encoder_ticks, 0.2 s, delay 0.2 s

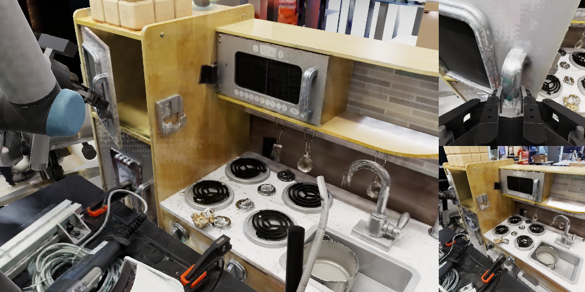R joints -149 -74 143 -206 -109 16, 399 302 301, 76 8 -64, 11 -99 0, 21. Camera -23 -475 656, 63 60 -49, 69 -73 0
350,1207,3676,-301,811,2232,21

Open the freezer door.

370,1204,3677,-293,796,2251,0
